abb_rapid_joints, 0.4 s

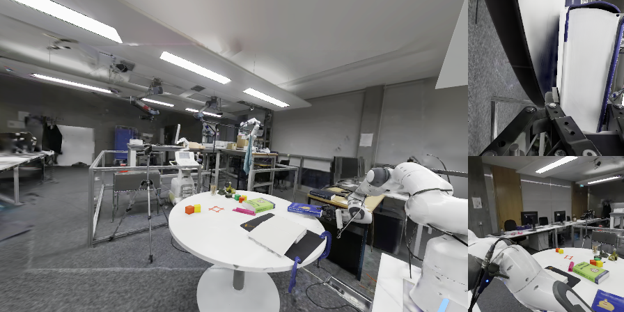R joints -61 66 4 -79 100 115 -57, 574 -532 44, 97 14 -20, 19 5 98, 41. Camera 149 871 547, 74 -67 -7, -67 -74 8
MoveAbsJ [-60.9,66.3,4.0,-79.3,100.3,115.0,-57.0], vmax, fine, tool0;
g_MoveTo 40.8;

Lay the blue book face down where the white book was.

MoveAbsJ [-60.2,62.0,3.4,-82.9,98.7,116.2,-54.3], vmax, fine, tool0;
g_MoveTo 0.5;
